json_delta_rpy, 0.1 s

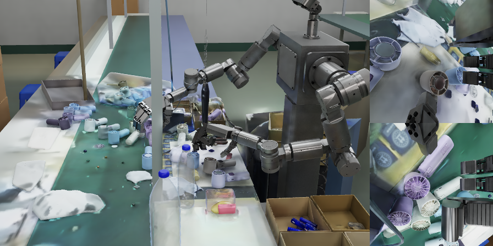R 645 -278 78, 12 -13 -98, -98 -15 -10, 55, tips -59 -59 141, -73 -122 139, -49 -140 138, -6 -90 64. L 388 58 97, 12 -6 -99, 92 -36 14, 67, tips -58 74 135, -71 149 129, -48 174 130, -11 105 32. Camera 598 1772 865, -5 -94 -35, -100 6 0

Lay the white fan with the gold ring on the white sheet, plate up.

{"right": {"position": {"x": -1.3, "y": 1.2, "z": -7.8}, "rotation": {"roll": 0.5, "pitch": -0.9, "yaw": 1.0}, "grip": 0.46}, "left": {"position": {"x": 1.5, "y": -1.6, "z": -7.0}, "rotation": {"roll": 0.8, "pitch": -0.4, "yaw": 0.6}, "grip": 0.53}}
